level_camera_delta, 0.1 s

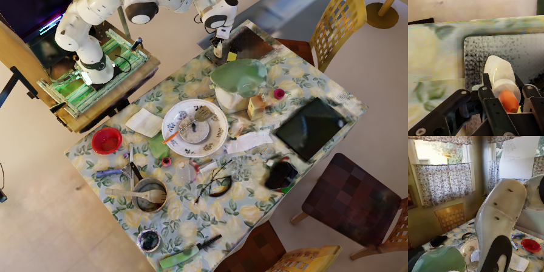R 77 1259 1196, -14 98 16, 77 1 63, 28. Camera 1369, 0 90 44, 100 0 0

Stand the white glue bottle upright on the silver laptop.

R503510506498501498472
